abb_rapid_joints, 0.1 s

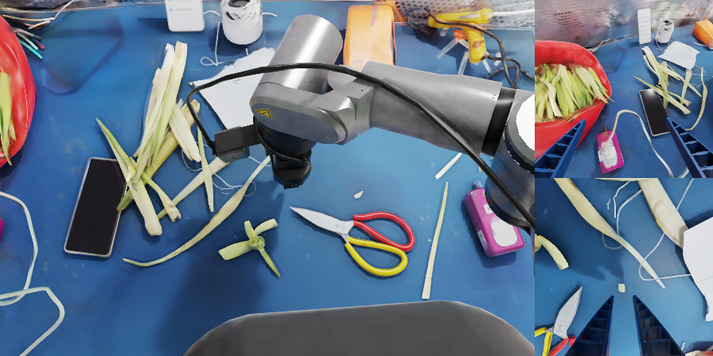R joints -90 -34 84 -73 91 -74 57, 423 -53 46, 0 0 -100, 100 8 0, 23. L joints 17 50 54 -122 -86 -78 -67, 334 413 245, 74 -31 -60, -37 -93 3, 101. Camera 134 3 779, 35 -3 -94, -7 -100 0
T_ROB_R: MoveAbsJ [-89.7,-34.0,84.5,-73.4,90.8,-74.1,56.8], vmax, fine, tool0;
T_ROB_R: g_MoveTo 22.8;
T_ROB_L: MoveAbsJ [17.4,50.4,53.9,-121.7,-86.3,-78.0,-66.6], vmax, fine, tool0;
T_ROB_L: g_MoveTo 101.0;

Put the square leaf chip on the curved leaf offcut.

T_ROB_R: MoveAbsJ [-87.4,-32.7,85.7,-72.2,92.5,-71.6,56.0], vmax, fine, tool0;
T_ROB_R: g_MoveTo 22.3;
